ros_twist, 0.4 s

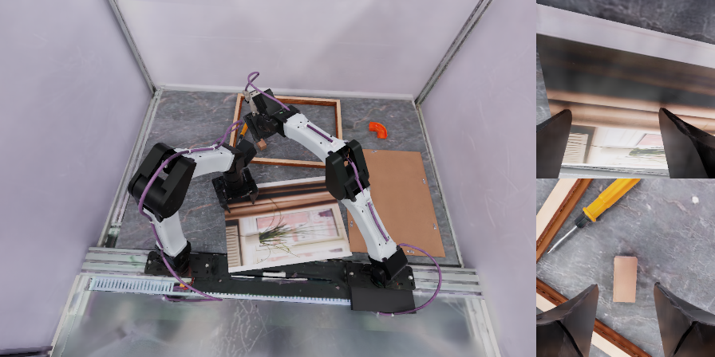R 479 90 73, 53 37 -76, 58 -81 1, 52. L 216 141 14, -3 -1 -100, 42 -91 0, 80. Camera -166 33 910, 48 2 -88, 6 -100 1

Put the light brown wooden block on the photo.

right_twist: {linear: {x: -0.003, y: 0.003, z: -0.035}, angular: {x: 0.00, y: 0.00, z: -0.07}}
right_gripper: {position: 0.052}
left_twist: {linear: {x: -0.007, y: -0.001, z: -0.001}, angular: {x: -0.01, y: 0.02, z: 0.00}}
left_gripper: {position: 0.080}
